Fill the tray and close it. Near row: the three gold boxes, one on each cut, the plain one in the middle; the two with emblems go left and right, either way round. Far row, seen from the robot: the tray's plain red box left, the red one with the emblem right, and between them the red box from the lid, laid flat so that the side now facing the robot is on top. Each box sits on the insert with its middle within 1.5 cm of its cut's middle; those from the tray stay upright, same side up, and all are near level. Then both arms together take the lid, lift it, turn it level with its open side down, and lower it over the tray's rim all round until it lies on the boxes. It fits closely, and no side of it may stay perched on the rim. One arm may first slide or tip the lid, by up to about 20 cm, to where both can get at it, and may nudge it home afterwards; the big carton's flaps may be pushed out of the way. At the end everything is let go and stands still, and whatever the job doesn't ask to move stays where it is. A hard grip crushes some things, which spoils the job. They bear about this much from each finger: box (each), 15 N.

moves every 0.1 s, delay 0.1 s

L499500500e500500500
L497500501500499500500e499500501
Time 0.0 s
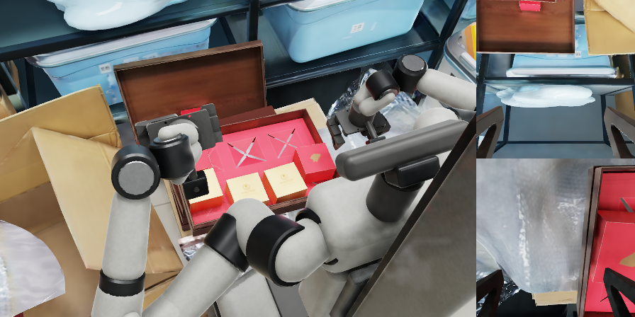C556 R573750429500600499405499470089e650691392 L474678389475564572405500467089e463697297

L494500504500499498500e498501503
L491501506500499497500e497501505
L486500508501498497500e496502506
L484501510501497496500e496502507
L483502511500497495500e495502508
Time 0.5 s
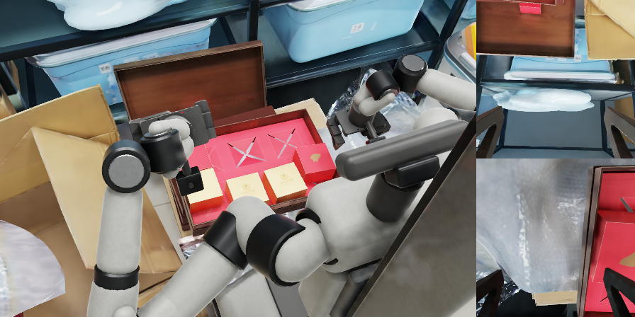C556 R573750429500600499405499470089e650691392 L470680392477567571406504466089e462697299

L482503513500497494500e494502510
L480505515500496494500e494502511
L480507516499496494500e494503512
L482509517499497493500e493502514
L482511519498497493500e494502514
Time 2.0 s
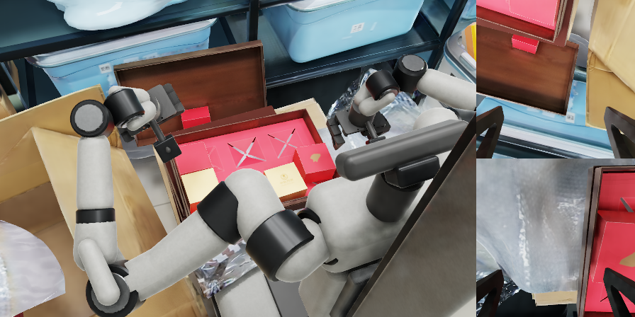C556 R573750429500600499405499470089e650691392 L457715420495589545413518455089e454697322

L513527514493503500500e498497517
L515526512492504501500e499496517
L515525510492504502500e499495517
L514524508493504503500e499494515
L515523505494504504500e500495513
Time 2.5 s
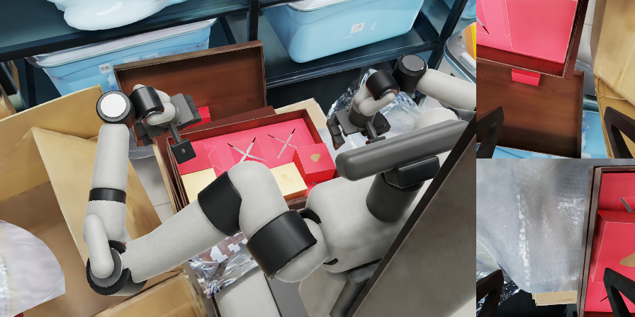C556 R573750429500600499405499470089e650691392 L465730424497595531410511458089e453696329

L515522503494504504500e500495513
L515519502494505503500e501495513
L513517501495505504500e501494512
L511514500496504504500e501495510
L510513500496504503500e501495509
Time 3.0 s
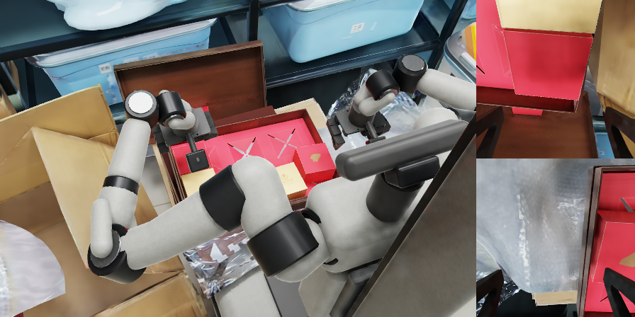C556 R573750429500600499405499470089e650691392 L472742422493598519406500465089e453693334

L507510500497503503500e501496508
L506507500498503503500e501497506
L504504501499502502500e501497505
L503502502e501498504
L500499503e500499502
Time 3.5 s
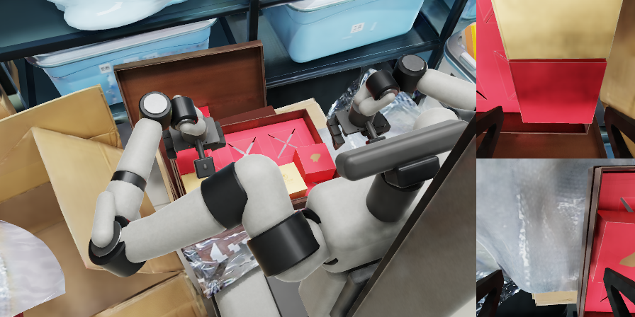C556 R573750429500600499405499470089e650691392 L475748421489599513405494469089e453692336

L500498503
L500498503
L500498502
L500498502
L500499502
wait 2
R497500500e499500501
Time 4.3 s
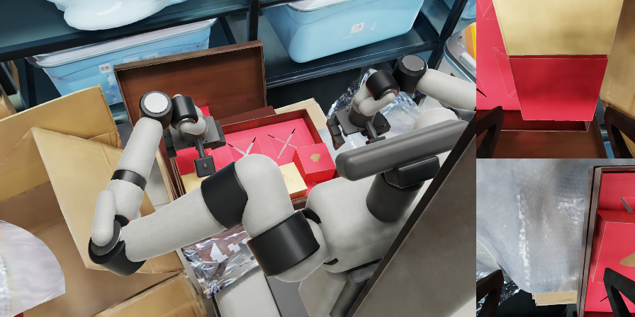C556 R573750429500600499405499470089e649691393 L475748421489598514405494469089e453692337

R489501500499502502500e496500504
R478502499499504503500e492501508
R469501500499504504500e488500512
R463500497500503505500e485498515
R463499497501503504500e484496516
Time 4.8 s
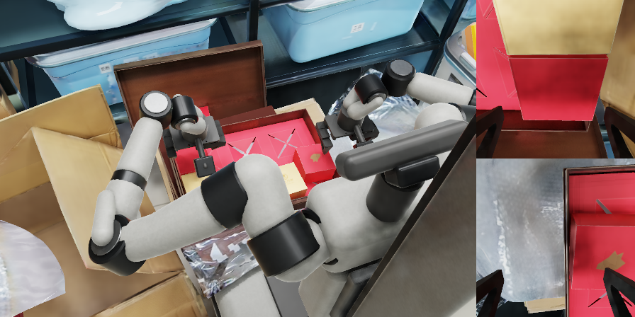C556 R563753426496600495403495475089e645691396 L475748421489598514405494469089e453692337

R466499495501501503500e484495515
R473499496e486495513
R482498499e491496508
R492498502e496498504
R497499503
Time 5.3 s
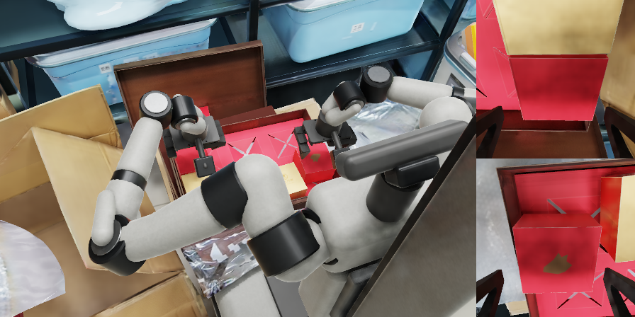C556 R552753423494600496403493475089e640690401 L475748421489598514405494469089e453692337

hold
hold
hold
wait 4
R499506499501499500500 L498505499
R498512499 L496510498
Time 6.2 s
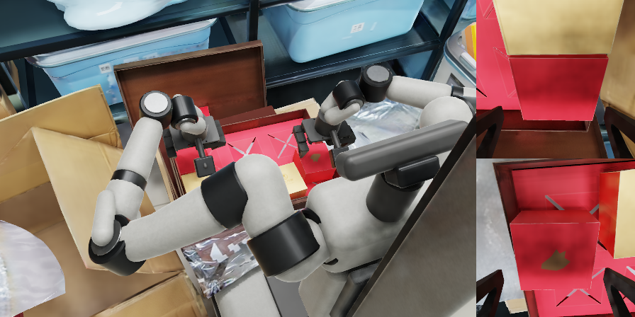C556 R552753424494600498403493475089e640690402 L475748422489598514405494469089e453692337

R498511497 L497510497e499495498
R499513496e497495502 L498512497e499494499
R499514497e497494503 L497511498
R500507502 L495508499
R499502503 L497507498
